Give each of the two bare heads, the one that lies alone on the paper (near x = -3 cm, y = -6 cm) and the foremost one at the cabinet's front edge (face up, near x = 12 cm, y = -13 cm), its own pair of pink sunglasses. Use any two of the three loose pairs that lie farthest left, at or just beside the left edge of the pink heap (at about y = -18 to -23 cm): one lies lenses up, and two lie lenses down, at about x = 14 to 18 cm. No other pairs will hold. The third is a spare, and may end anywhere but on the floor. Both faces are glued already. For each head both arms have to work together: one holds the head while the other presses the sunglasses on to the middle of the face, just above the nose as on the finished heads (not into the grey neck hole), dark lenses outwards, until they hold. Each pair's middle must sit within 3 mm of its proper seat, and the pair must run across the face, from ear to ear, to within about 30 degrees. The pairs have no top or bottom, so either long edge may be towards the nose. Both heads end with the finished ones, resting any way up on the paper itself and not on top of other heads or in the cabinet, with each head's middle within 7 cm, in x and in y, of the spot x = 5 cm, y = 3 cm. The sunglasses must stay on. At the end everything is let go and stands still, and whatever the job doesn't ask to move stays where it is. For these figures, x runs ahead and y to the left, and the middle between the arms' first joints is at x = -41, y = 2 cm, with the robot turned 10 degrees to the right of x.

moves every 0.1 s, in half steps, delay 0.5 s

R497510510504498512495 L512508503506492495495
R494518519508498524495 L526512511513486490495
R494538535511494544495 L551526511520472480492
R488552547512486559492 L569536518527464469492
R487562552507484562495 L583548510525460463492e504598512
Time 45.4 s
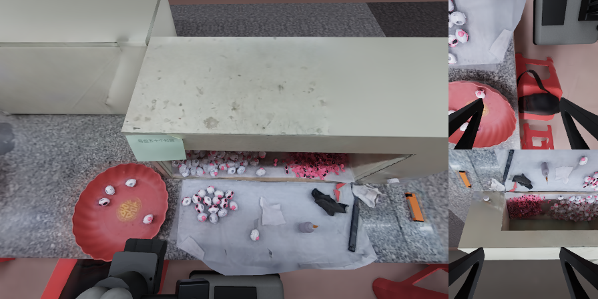C565 R573554228501582558400499503088e609550140 L466603234502600499496499400089e408516183

R481560554504482562492 L581556504521458462492e511600504
R483564558499480558492 L582548518524460459492
R485568559495482556492 L581548524523460455492
R480570563489484551492 L580554512518462451492
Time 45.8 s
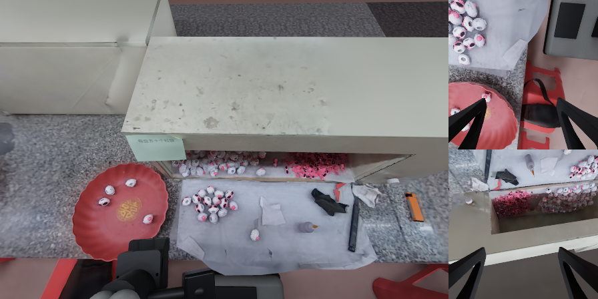C565 R572560234481577561403476499083e607557140 L471606238510599513511512401080e408524184

R478572564483486550492 L579552515518464451492
R477572565475494544492e512484576 L578552521515466451492
R475572567469500539492e521464577 L578550526517468450492
R483574560459508529492 L565546526513474458492
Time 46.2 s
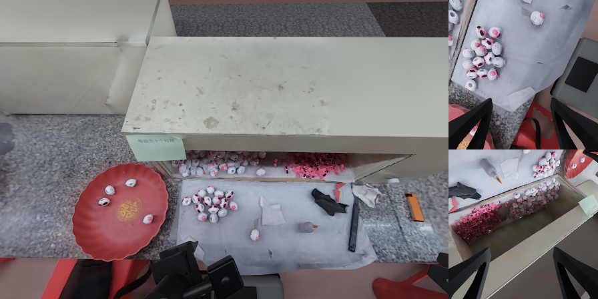C565 R568578245443561554422438488072e603570147 L487614241529588537542523412067e409544184

R485570566454516525492 L556546521508480464492
R475560564449526521492 L538532521507488477492e555570451
R475552564446532515492 L526520521505492486492e549558453
R479544558445540514492 L518518507500496493493
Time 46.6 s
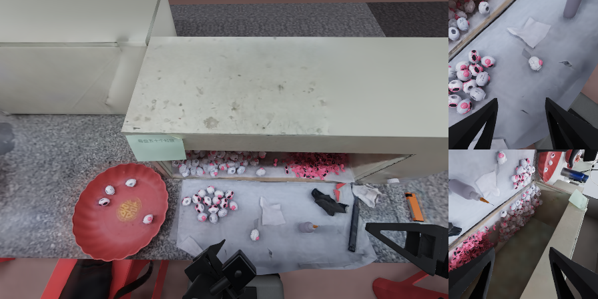C565 R562596256420545540449414496062e600574162 L503625245546569556568513428054e416565176

R485542556444546509492 L514512505
R481540542444550509492 L503508508e523522475
R481536537444552509492 L500500507e525524466
R481530534448558511492
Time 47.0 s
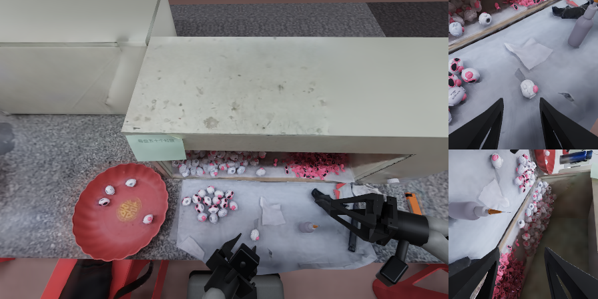C565 R557613267417544534467412534051e601568176 L512633249552554566578502437040e425580168

R480532530450560513492e489524486 L501496502
R478528524454564515492e480534487 L498498504e517514477
R475528524458568517492 L499496506e521518472
R472514529466572518492
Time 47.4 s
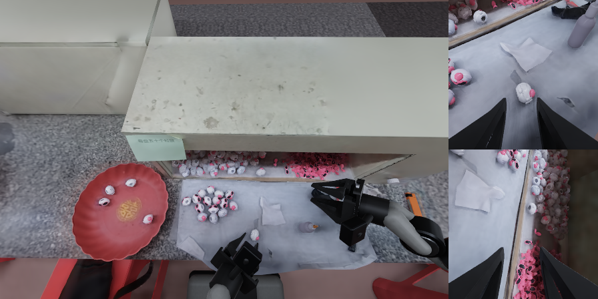C565 R553621278427553543494432573040e601566178 L514636250553553566578501437035e430585164

R473512531470574520492
R470508530475576524493 L497500502
R473506531481580524495 Le521514474
R476504528487572522500 Le523514470
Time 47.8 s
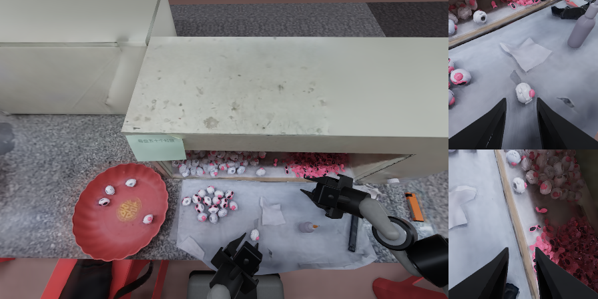C565 R552628285445566552535462586029e599569177 L515636250553553566578500438035e433587160

R473508521491562522500
R484510512495546516500e402542504
R486512505497530512500e424528500
R497510502498518507500
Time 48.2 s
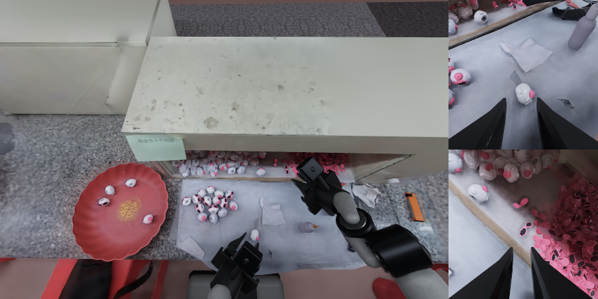C565 R549632291468572562580485558020e587579180 L515635250553553566578500438035e434588158

R501510502498514504500 L497500502e516510481
R503508500498508501500 Le514508482
R503506498
R506504498
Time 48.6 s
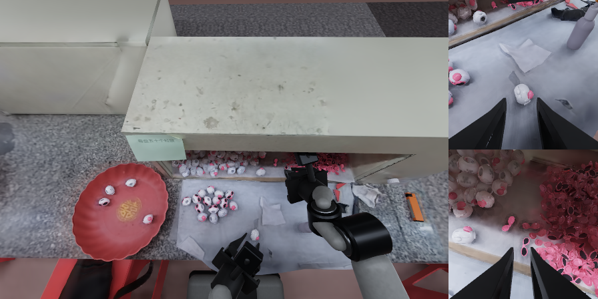C565 R544632296484571568597498525019e567589182 L515636250553553566578500438035e437590155

R506504498
R506504498
R506504498
R504504499
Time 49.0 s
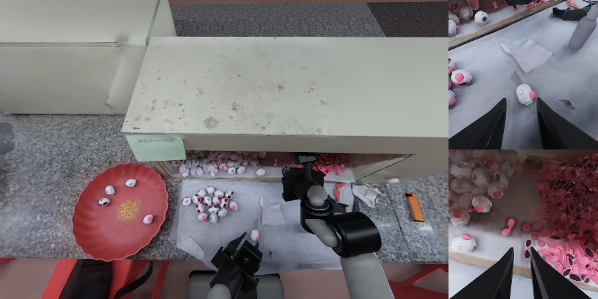C565 R543633296487571569598501518019e562591182 L515635250553553567578500438035e438591153

R503502498
hold
hold
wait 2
R502506503
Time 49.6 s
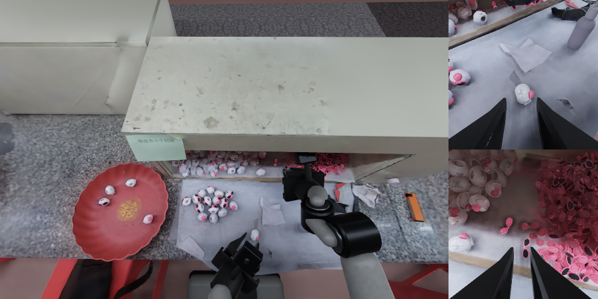C565 R544633296488572569598500517019e562591182 L515636250553553566578500438035e438591153

R505512506
R503514508
R499510506
R498506504
R498508501
R498508501
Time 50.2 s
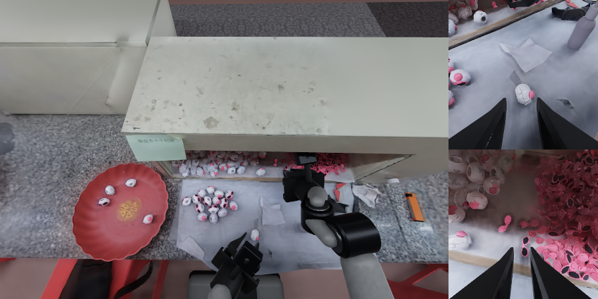C565 R545635296488573568599500517019e562591182 L515636250553553566578500438035e438591153

R498504501
R497506500
R499506498
R499506498
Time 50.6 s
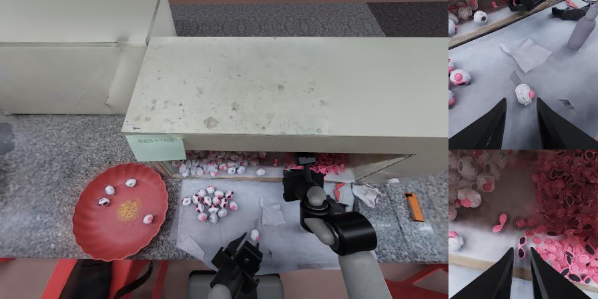C565 R545636297489572568599500516019e562591183 L515636250553553566578500438035e438591153

R497504500
R498504501
R498504501
R499506498
R499502498 L509506508500498497500
R499496498 L519512518
R499494498498498501495 L518514517
R497494500500498500495 L511508512
R497498500500498500492 L509504506
R496496501501500502493 L506506501e515506494
R496496501501500502495 L507502500500502500495e514506489
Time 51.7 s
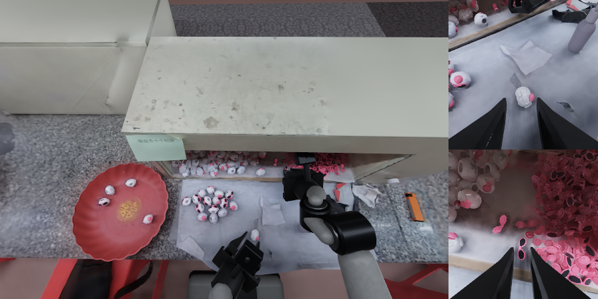C565 R545636297489572568599500516019e562591183 L516636251553553567579499438035e439592153

R497496502501498502495 L505502496499500498495
R500496503500498500495 L502502499500500500492
R497498500500500500495e492504499 L500500500500500500492
R498498501501500502506e490504497 L500500500500500500492
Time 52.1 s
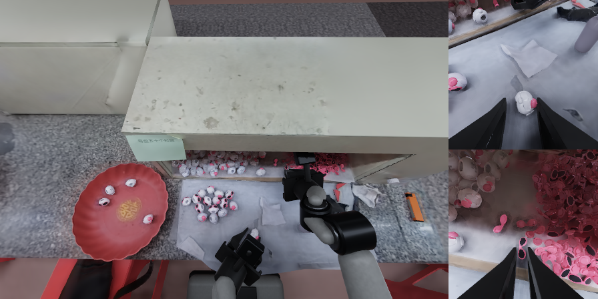C565 R545636297489572568599500516011e562591183 L517638253552552567579500439035e442593154

L500500500500500500492
L500500500500500500495
R500504497 L500500500500500500495
L500500500500500500506
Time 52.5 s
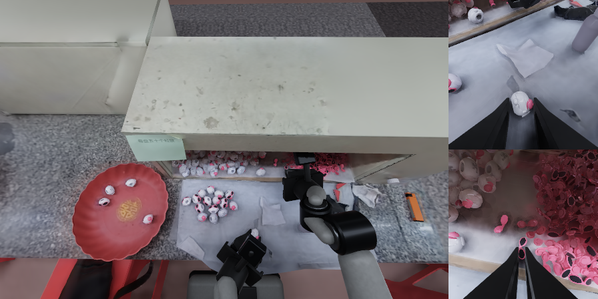C565 R545636297489572568599500517007e561591183 L518639253553553567579499438026e444594153

hold
hold
hold
hold
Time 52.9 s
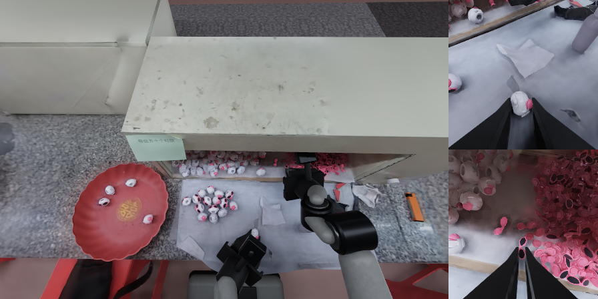C565 R545635297488572568599500517007e561591183 L518639253553553567579499438024e444594153

hold
hold
R496494495499496498500 L499490498500502500500
R494488492500490497500 L495480496501504502500
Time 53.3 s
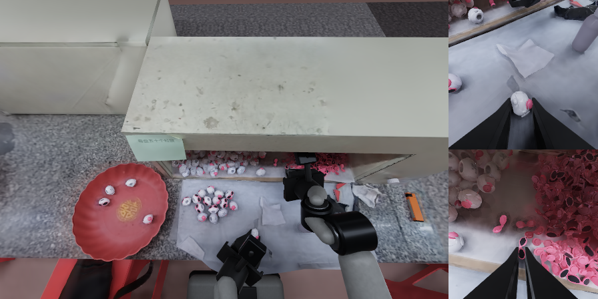C565 R545636297488572568599500517007e561591182 L518639253553553567579499438024e444593153

R486486485501478494500 L487474500504520505500
R483492478498468491500 L482478503503534508500
R475490467496450485500 L470478517509544508500
R472482463498436481500 L470480523512550509500
R474480462500428477500 L476488518510540507500
R481482462502428476500 L480498513506526505500
R479480463500428477500 L491500504504516502500
